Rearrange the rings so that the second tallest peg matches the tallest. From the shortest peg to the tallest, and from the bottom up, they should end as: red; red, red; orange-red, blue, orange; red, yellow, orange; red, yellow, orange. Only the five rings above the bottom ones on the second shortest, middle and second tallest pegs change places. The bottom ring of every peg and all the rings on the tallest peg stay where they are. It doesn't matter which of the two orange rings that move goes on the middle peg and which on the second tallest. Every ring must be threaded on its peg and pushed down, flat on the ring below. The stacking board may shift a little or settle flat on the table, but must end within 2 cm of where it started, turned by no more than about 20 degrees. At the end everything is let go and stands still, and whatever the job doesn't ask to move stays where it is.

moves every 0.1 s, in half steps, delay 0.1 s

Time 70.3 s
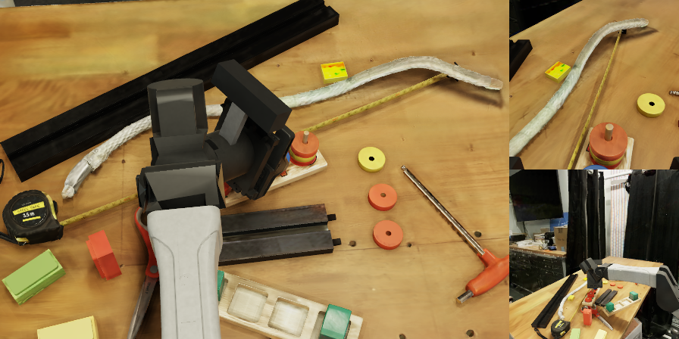C559 R505686368565546560567503426033

R499502501500500500492
R500502500500500500492
R498454496510500501490
R500408492517500502490
R501378484523500502490
R501348479530500504490
R501356482528500502490
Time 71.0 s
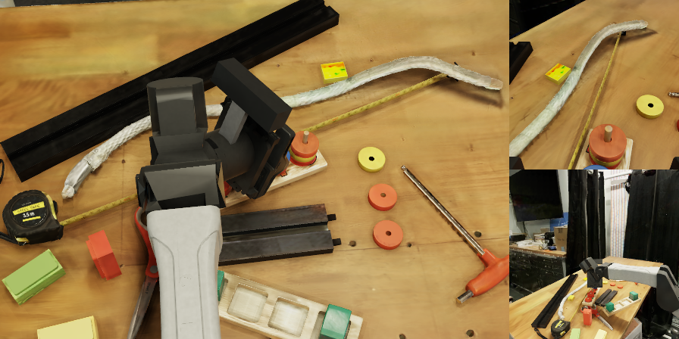C559 R505683368565545561567504426033

R497360477530500501490
R491376475528500499490
R478390462530502495490
R468390450534504491490
R458414446529504489490
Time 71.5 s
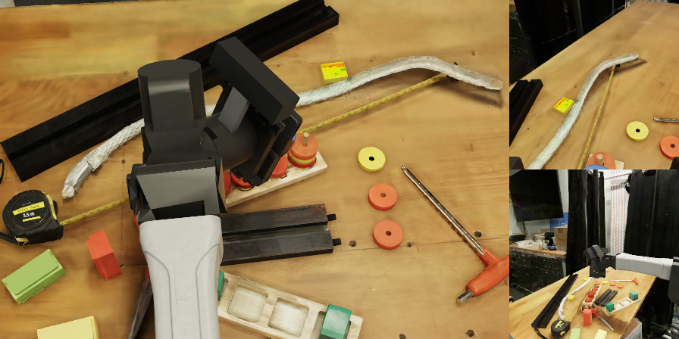C559 R505667363566538565566511426033

R452432451528504488490
R466472475520504491490
R483504495511504494490
R494516506506504497490
R496524504500502497490
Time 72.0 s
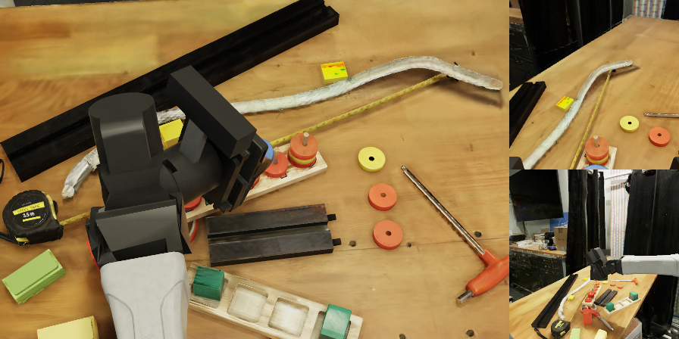C559 R499665356569530566566510426033

R496534502496502496490
R496544502490502496490
R494550503490500496490
R493550502489500497490
R494544497489500497490
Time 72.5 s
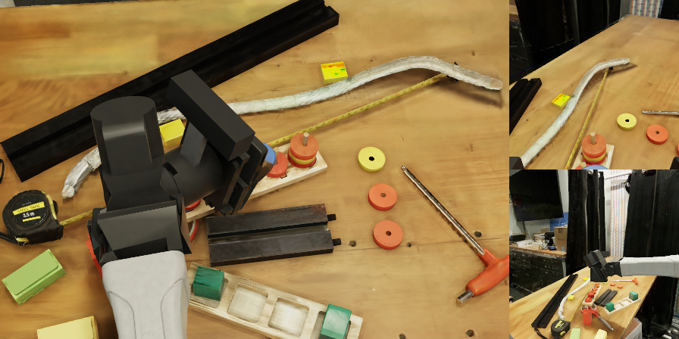C559 R499668356570531564566507425033

R494542497489500497490
R496544496489500497490
R494546494487500496490
R496542493487500496490
R496538493489500497490
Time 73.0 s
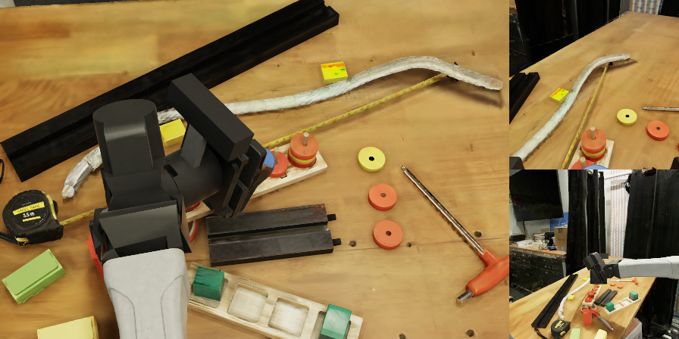C559 R499670357570532564566506425033

R494536492489500497490
R496532493489500497490
R496532493491500497490
R494530494491500497490
R494526494493500499490
